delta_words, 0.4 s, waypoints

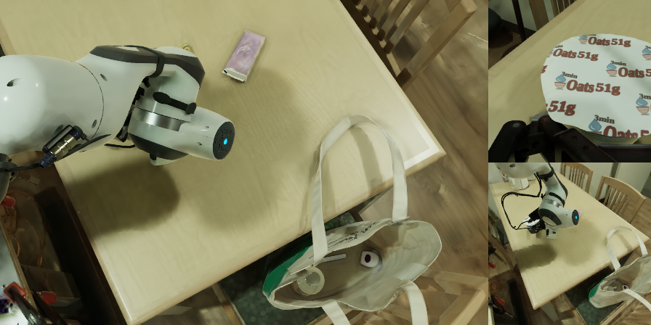R -288 997 439, -74 51 44, 51 0 86, 80. Camera 1032, 0 96 29, 100 0 0

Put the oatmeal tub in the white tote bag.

R up 19 tipaway 0 close 40
